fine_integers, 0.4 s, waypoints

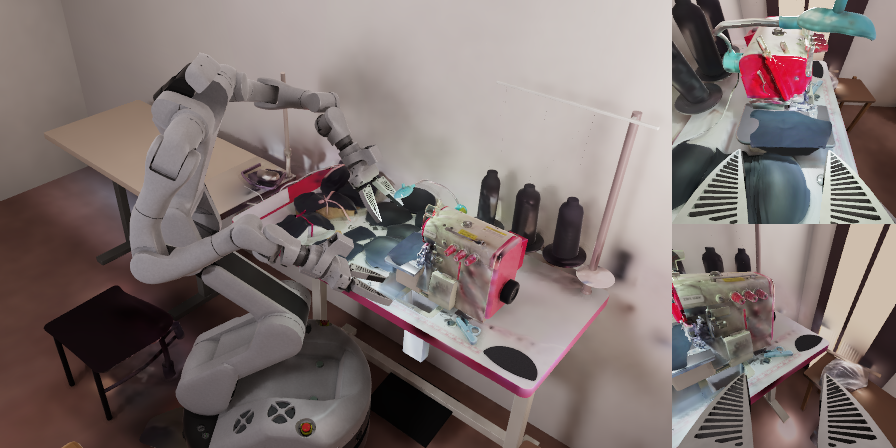R 511 -228 187, 85 14 -50, 21 -97 8, 94. L 508 144 195, 59 -38 -71, -54 -84 0, 104. Camera 530 -1547 1299, -9 82 -56, 99 11 0
51108,-22819,18703,-26671,-3562,-15535,9447,50831,14444,19540,26119,-7697,10751,10422

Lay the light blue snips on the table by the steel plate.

55760,-21887,16436,-26845,-4693,-14774,8881,46763,17097,21572,26093,-7759,10737,10504
